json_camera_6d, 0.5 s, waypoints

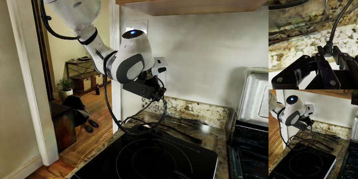R 100 40 734, 31 64 70, -75 -29 59, 21. Camera 386, 1 -95 -32
{"arm": {"position": [0.100, 0.040, 0.734], "rotation": [-0.585, 0.711, -0.390, -0.750, -0.293, 0.593], "gripper": 0.021}}

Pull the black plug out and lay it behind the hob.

{"arm": {"position": [0.116, 0.074, 0.731], "rotation": [-0.853, 0.367, -0.371, -0.497, -0.358, 0.790], "gripper": 0.000}}
